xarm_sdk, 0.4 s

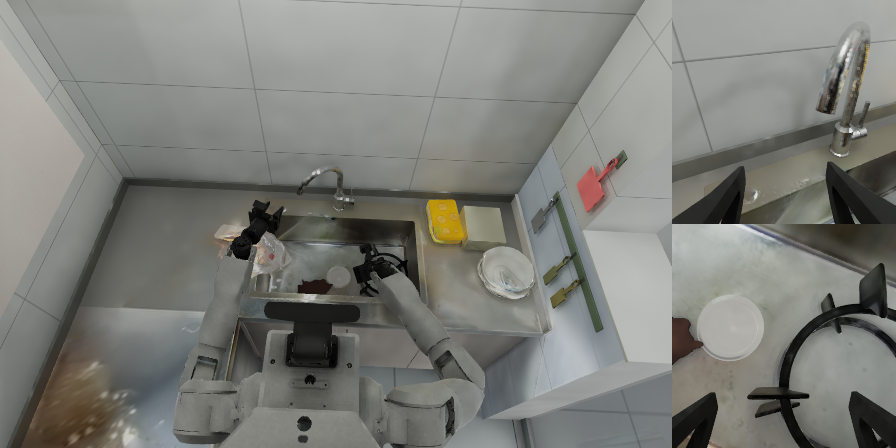R 624 -167 158, 48 21 -85, 40 -92 -1, 85. L 721 189 435, 91 -39 -13, -39 -92 0, 54. Camera -123 -39 1629, 55 0 -84, 3 -100 2
right.set_servo_cartesian([623.6, -166.7, 158.2, -179.6, -31.4, 23.1])
right.set_gripper_position(805)
left.set_servo_cartesian([720.9, 189.0, 435.1, 178.7, -82.5, -21.9])
left.set_gripper_position(508)

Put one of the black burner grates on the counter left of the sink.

right.set_servo_cartesian([618.3, -160.9, 99.3, -179.6, -30.6, 23.9])
right.set_gripper_position(814)
left.set_servo_cartesian([720.9, 189.0, 435.2, 178.8, -82.5, -22.0])
left.set_gripper_position(517)
